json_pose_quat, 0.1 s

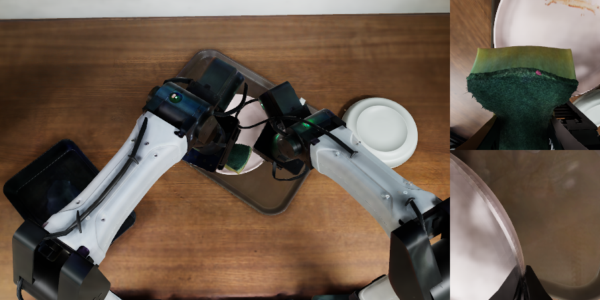R 321 -75 109, 23 16 -96, -49 -83 -26, 4. L 290 23 204, 11 -27 -96, 87 -43 22, 34. Camera 17 33 921, 36 -2 -93, -2 -100 1
{"right": {"position": [0.321, -0.075, 0.109], "rotation": [0.109, -0.954, 0.266, -0.089], "gripper": 0.004}, "left": {"position": [0.290, 0.023, 0.204], "rotation": [0.146, 0.846, 0.512, -0.025], "gripper": 0.034}}

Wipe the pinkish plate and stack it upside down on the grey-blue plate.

{"right": {"position": [0.272, -0.105, 0.126], "rotation": [0.084, -0.965, 0.205, -0.137], "gripper": 0.000}, "left": {"position": [0.295, -0.008, 0.204], "rotation": [0.147, 0.843, 0.517, -0.019], "gripper": 0.000}}
